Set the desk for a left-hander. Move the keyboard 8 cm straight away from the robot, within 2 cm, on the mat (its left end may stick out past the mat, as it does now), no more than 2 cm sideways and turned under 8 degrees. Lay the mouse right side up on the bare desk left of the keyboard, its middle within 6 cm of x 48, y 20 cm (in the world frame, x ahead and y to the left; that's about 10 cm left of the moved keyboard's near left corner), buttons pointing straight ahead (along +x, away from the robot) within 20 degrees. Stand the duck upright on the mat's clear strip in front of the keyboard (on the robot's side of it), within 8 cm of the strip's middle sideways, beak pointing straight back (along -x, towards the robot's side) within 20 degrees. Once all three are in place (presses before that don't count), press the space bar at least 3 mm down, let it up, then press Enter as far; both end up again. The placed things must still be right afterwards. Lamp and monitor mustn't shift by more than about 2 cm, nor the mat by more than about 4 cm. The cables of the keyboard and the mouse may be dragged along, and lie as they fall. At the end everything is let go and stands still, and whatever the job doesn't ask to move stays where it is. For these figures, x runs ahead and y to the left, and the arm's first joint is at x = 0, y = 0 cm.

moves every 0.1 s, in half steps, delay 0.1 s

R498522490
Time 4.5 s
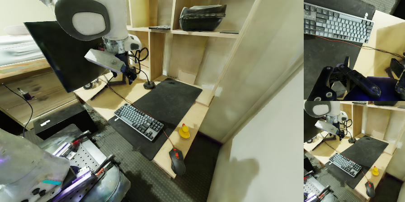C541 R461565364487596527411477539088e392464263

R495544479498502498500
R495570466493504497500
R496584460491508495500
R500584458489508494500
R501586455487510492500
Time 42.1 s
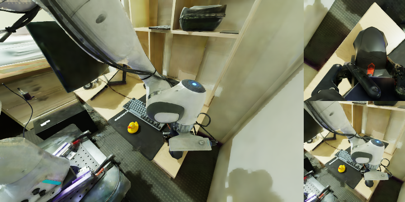C541 R529626309500600499400500500065e441484300

hold
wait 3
R500488526500502498490
R496476555
R497472559
R493470576500504500490
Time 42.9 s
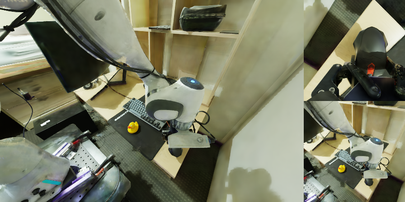C541 R528624313500600499400500501065e440483301

R494470580500506500490
R497470585500508500490
R502476568500508500490
R503480570500508500490
R503484574500510500490
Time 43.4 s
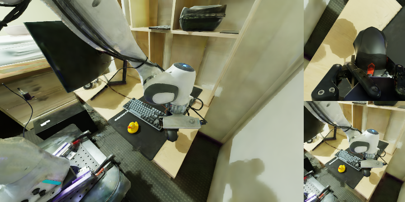C541 R525618329500600500400500505065e435481304

R501484585498512500490
R503488572498510500490
R502492577498510500490
R502496581498510500490
R504500588498512500490
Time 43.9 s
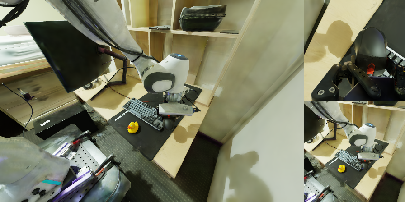C541 R522615341500600500401500511065e433481308

R508504576498510500490
R504510580498510498490
R499514583498510498490
R494516592498512500490
R496516580498508500490
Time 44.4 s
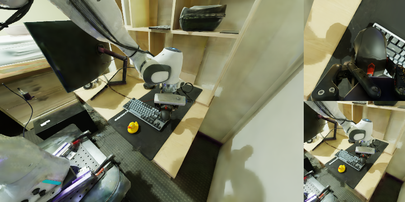C541 R519613355500600500402500518065e430482312

R490514580498508500490
R484514581498510500490
R475514589498512500490
R481514576498510500490
R473516575498510500490
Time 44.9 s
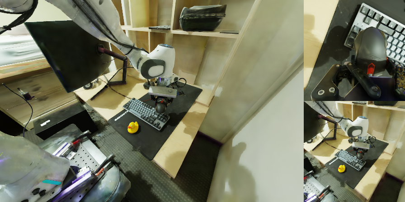C541 R513613371500600500403500525065e428484317

R467516572498510500490
R457516577500510500490
R466516566500508500490
R459514565500510500490
R455514564500510498490
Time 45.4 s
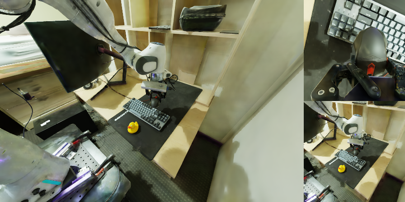C541 R503613382499600500405499531065e424484320

R446514567498512498490
R454514558498508498490
R448514555500510498490
R441516552500510500490
R433516551500512500490
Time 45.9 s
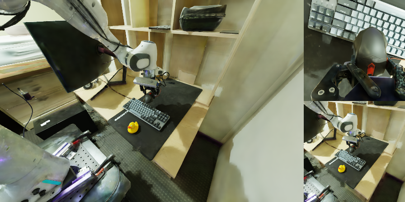C541 R493613392500600499407500537065e420484323

R444514541500510500490
R437514540500510498490
R433512539502510498490
R424512542502510498490
R437510536504508497490
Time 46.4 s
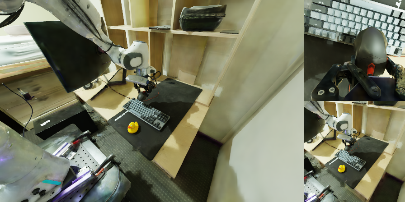C541 R481614399499600498410500543065e415484325

R432510533504510497490
R428510529504510497490
R419510529504512497490
R433510525504510497490
R428510519504510497490
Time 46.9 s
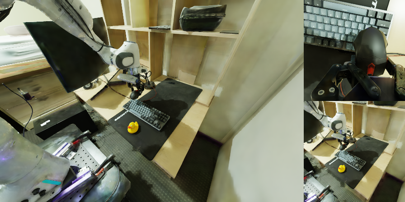C541 R467615404499600497413500549065e410483326

R423512514504510497490
R415514513504512497490
R429512511506508497490
R426516505506508497490
R423518498506508497490
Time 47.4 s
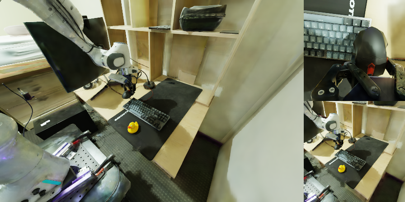C541 R452617406499600497416501554065e404481326

R416520493504508497490
R430516495504506497490
R428524495
R430532495
R424542492
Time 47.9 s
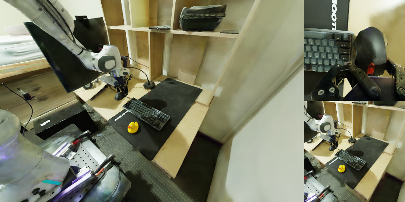C541 R438620405499600497418501557065e400480325

R438536493
R447546496
R458552500
R466558503
R470560505
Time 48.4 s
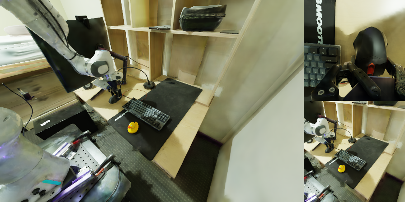C541 R426626402500600497418501557065e396480326

R477554508
R483550511
R488546512504504501490
R492542513506504501490
R492540513506504501490
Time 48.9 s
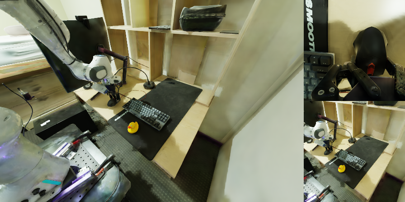C541 R422633401501600497417502556065e395482329

R494538513504504501490
R494538513
R496536513504504501490
R497532517506504501490
R498526516506504501490
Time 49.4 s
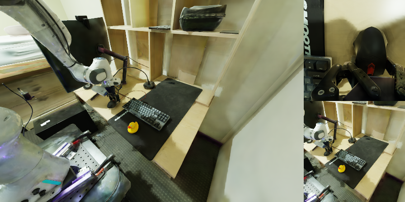C541 R421637401501600497418502557065e395484331

R498522516504502501490
R500520516504502501490
R500518516504502501490
R500518516504502501490
R500518514
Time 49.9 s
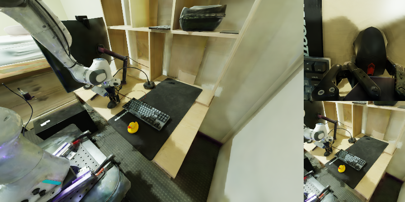C541 R421638401501600498418502557065e395485331

R502514512
R504508510
R505506505
R504504501
R502504498
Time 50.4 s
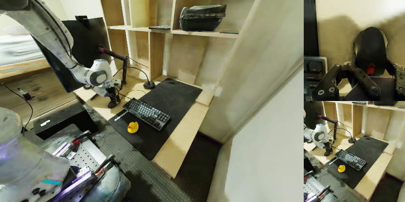C541 R421639403500600499418501558065e395486333

R499504496
R499504496
R499504496
R499504496500500500523
R499502496500500500523
R499502496500500500523
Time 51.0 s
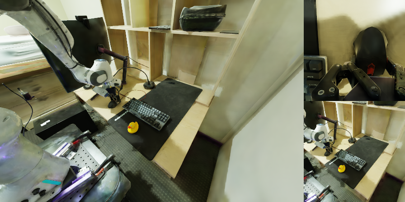C541 R421639403500600499418501557072e395486333

R499498496500500500516
R498466500500500500506
R498434502
R504390497498502502500
R510352486495502505500
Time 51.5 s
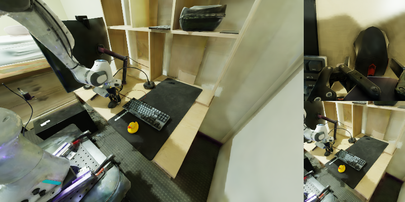C541 R421639404500600500418500558088e396486332

R531362463487502508460
R548386444483502511460
R564418429479502511460
R553450439483500509460
R559470438483498507460
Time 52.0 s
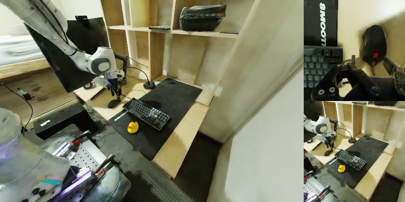C541 R429621400494600495420498559059e398478322

R561478438481498509460
R569482435479498509460
R560482446481500509466
R567484447481500509476
R568488445479500509486
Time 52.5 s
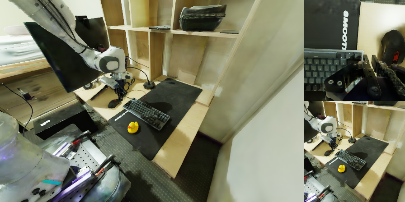C541 R440620390487598487420498560009e403477321

R576490440477500510500
R565490449481500507500
R569492449481498507500
R571492447479498507500
R578494439477498510500
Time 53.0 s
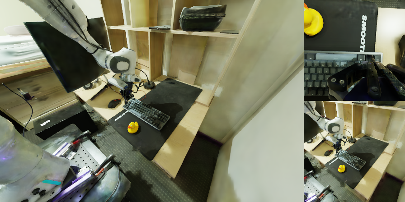C541 R452620382481596479421497561000e409480323

R567492449481500507500
R560512454484498502500
R545524465488498500500
R536532468488498500500
R530532473490498500500
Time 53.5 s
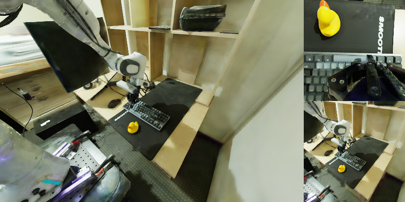C541 R462624375476593473421498561000e414484326

R527524480492498499500
R521518489
R514514496
R510510500
R506508501
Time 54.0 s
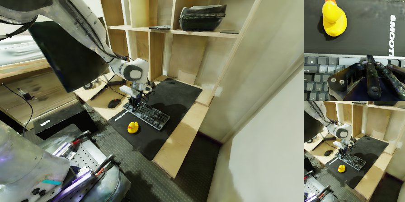C541 R465631372476592470420499560000e417489330

R506508501
R506512501
R506516501
R506516501
R506516501
R506516501
R506516501
R506516501
R506516501
R506516501
R506516501
R506490499
R506466499
R533454489
R557444477
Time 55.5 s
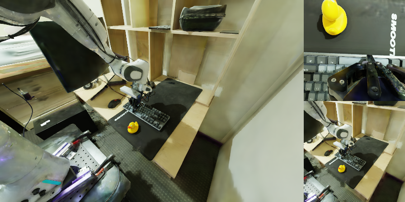C541 R466631372476592470420499560000e418489330

R562440468
R574446456
R579456449
R583462449494500499500
R587468446492500499500
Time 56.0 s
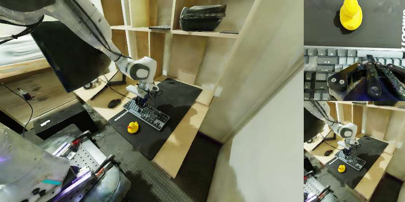C541 R478627369476593473421498561000e421489329

R591474447492500499500
R591478449492498499500
R567482461490498500500
R556492467490498498500
R546500471490498498500
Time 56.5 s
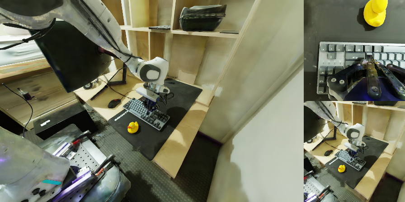C541 R494627361476594474421497562000e428492327

R544504473490498498500
R544504473490498498500
R539498476492498499500
R528498482492498499500
R518496485492498499500
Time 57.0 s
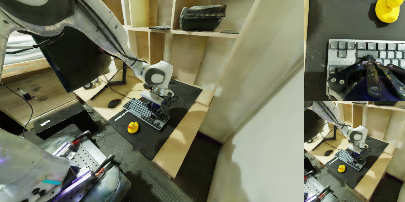C541 R499630359476593473421498561000e431496329

R511498490492500499500
R507502491492500499500
R507508491494500499500
R507514491493500497500
R507514491493500497500
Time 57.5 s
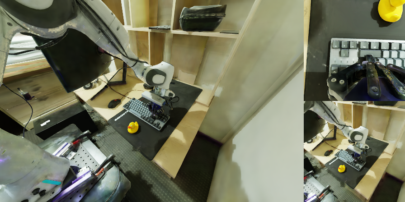C541 R500631358476593472421498561000e432496329

R507514491493500497500
R507514491493500497500
R507514491493500497500
R507514491493500497500
R507514491493500497500
R507514491493500497500
R507514491493500497500
R507514491493500497500
R507486491493500497500
R505458491493500497500
R491416491499500494540
R476374491506498489540
R444346488515498481540
R441368483514498484540
R410372478519500479540
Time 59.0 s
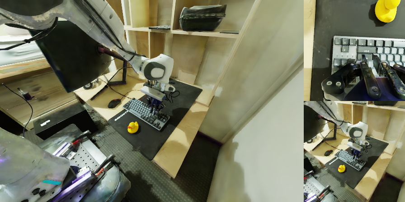C541 R500620361481595477419498559027e427489324

R383390476525500476540
R358396473530500473540
R376420473523500480537
R390436470518502487528
R417452470513502492518
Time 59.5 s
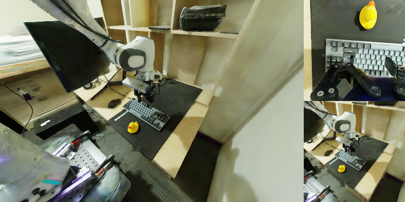C541 R485604362494599491418500557074e414472305

R437464473509502493509
R448470480507502493500
R457474482505504493500
R459476486503504493500
R463476485503504493500
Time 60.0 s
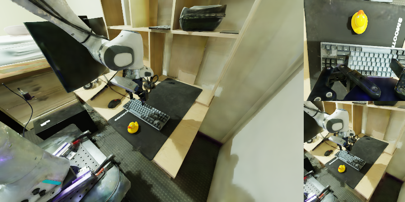C541 R477600360497600497418499557088e409467294

R464478487503502493500
R464478487503502495500
R466480489503502495500
R472484488
R478486489
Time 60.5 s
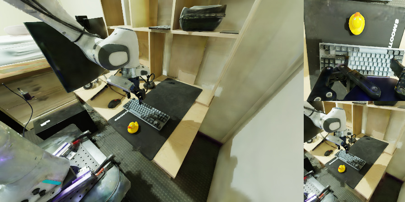C541 R473598360498600499418499557088e407465289

R480488489
R482490489
R482490489
R484490490
R489492494
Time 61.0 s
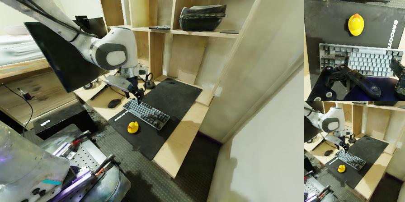C541 R472597359499600499418500557088e406465287

R495494495
R501498496
R504502497
R504504501
R505504503
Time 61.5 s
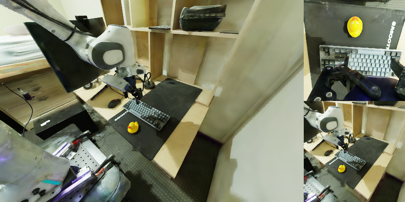C541 R470596358500600500418500558088e405464284

R503504504
R505504503
R504504501
R504504501
R504504501
R504502501
R504500501
R505498503
R505498503
